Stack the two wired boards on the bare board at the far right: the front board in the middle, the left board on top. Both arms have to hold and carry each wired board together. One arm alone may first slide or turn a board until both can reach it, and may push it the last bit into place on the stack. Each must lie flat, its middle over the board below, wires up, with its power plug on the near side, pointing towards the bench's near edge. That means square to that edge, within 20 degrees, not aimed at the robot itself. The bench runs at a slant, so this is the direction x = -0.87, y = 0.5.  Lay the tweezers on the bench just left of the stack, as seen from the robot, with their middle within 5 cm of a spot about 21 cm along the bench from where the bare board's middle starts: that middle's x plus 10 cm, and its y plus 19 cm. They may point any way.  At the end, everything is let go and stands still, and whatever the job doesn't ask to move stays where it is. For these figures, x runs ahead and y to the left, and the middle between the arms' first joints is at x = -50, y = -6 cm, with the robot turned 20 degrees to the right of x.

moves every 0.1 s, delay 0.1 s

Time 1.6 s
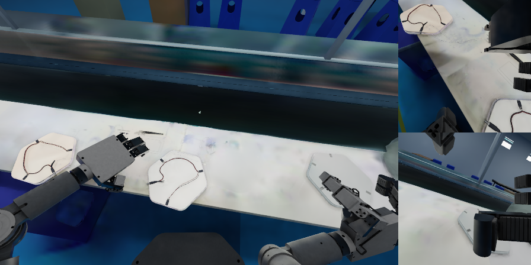C556 R600607283501532595405471511124e580608191 L439631302470594484510520598124e428598195

L512503506495491498500
L505501504498496500500
Le497502502
Le494504501
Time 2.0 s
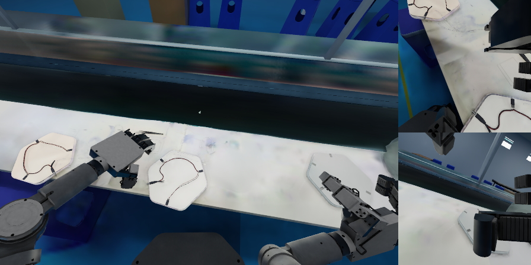C556 R600607283501532595405471511124e580608191 L443631304474594477502524597124e436593197

L498500501
hold
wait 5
L500503500
L500506499
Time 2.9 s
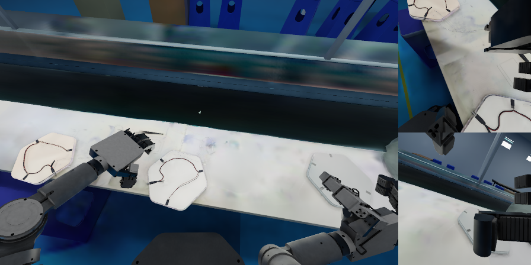C556 R600607283501532595405471511124e580608191 L443632304473594477502524597124e434594197

L500511499
L500516499e487509496
L499520499e485510495
L499522499
